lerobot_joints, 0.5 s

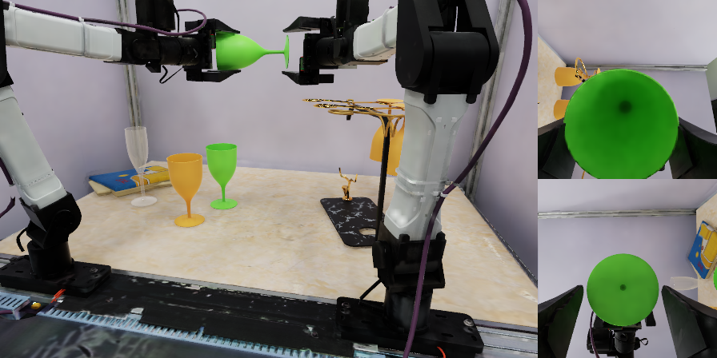R joints 21 86 77 9 -18 89, 421 -57 405, 77 63 -2, -2 0 -100, 86. L joints -27 75 67 8 -2 -89, 390 77 404, 91 -42 -1, 1 0 100, 80. Camera -473 -203 403, 92 20 -33, 22 -98 0
{"right_j1.pos": 21.1, "right_j2.pos": 86.4, "right_j3.pos": 76.7, "right_j4.pos": 8.7, "right_j5.pos": -18.4, "right_j6.pos": 89.4, "right_grip.pos": 99, "left_j1.pos": -26.9, "left_j2.pos": 75.2, "left_j3.pos": 67.2, "left_j4.pos": 7.5, "left_j5.pos": -2.1, "left_j6.pos": -89.3, "left_grip.pos": 92}

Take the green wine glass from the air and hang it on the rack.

{"right_j1.pos": 21.7, "right_j2.pos": 88.6, "right_j3.pos": 79.0, "right_j4.pos": 8.3, "right_j5.pos": -17.9, "right_j6.pos": 88.9, "right_grip.pos": 100, "left_j1.pos": -26.9, "left_j2.pos": 75.1, "left_j3.pos": 67.2, "left_j4.pos": 7.2, "left_j5.pos": -1.8, "left_j6.pos": -89.2, "left_grip.pos": 80}
